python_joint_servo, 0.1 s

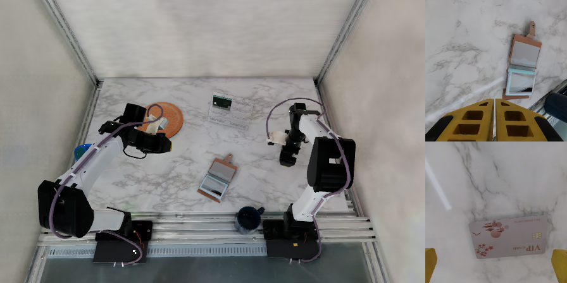R joints -3 99 66 -56 -1 -78, 300 -326 51, 0 1 -100, 95 -30 0, 92. L joints -14 77 60 -50 32 -10, 261 140 163, 18 -61 -78, -27 -79 55, 0. Camera -173 -10 954, 51 -1 -86, -1 -100 1
right.servo_j([-0.058, 1.734, 1.153, -0.985, -0.018, -1.360])
right.gripper.move(0.092)
left.servo_j([-0.246, 1.340, 1.051, -0.876, 0.555, -0.172])
left.gripper.move(0.000)

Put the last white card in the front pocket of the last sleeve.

right.servo_j([-0.168, 1.809, 1.157, -0.924, 0.001, -1.591])
right.gripper.move(0.093)
